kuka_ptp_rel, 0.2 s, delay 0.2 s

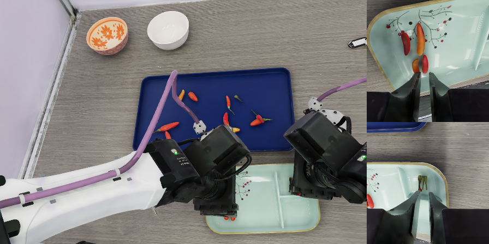R joints 47 88 45 -23 5 49, 203 -69 31, 35 24 -91, -1 -97 -26, 12. L joints -51 87 47 -33 1 -53, 150 63 35, 16 -24 -96, 0 -97 24, 14. Camera 0 0 704, 44 22 -87, 10 -97 -20

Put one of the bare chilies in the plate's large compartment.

R: PTP_REL {A1 -3.38, A2 -4.09, A3 0.17, A4 -3.69, A5 -1.41, A6 -3.10}
R: GRIP(12.1)
L: PTP_REL {A1 4.90, A2 3.46, A3 4.80, A4 -2.53, A5 -0.65, A6 0.45}
L: GRIP(31.5)
